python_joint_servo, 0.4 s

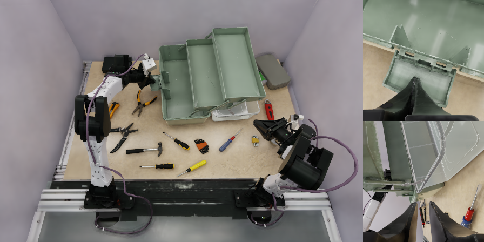R joints -35 86 18 42 -64 61, 297 -323 124, 86 48 -19, -12 -17 -98, 15. L joints -5 123 94 -12 49 40, 531 144 126, 41 -79 -45, -91 -41 -11, 0. Camera -161 15 972, 48 -1 -88, -1 -100 0
right.servo_j([-0.612, 1.493, 0.309, 0.731, -1.114, 1.070])
right.gripper.move(0.015)
left.servo_j([-0.089, 2.154, 1.647, -0.204, 0.852, 0.706])
left.gripper.move(0.000)

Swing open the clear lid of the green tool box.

right.servo_j([-0.702, 1.261, 0.469, 0.117, -1.155, 0.761])
right.gripper.move(0.023)
left.servo_j([-0.096, 2.115, 1.627, -0.216, 0.819, 0.672])
left.gripper.move(0.001)
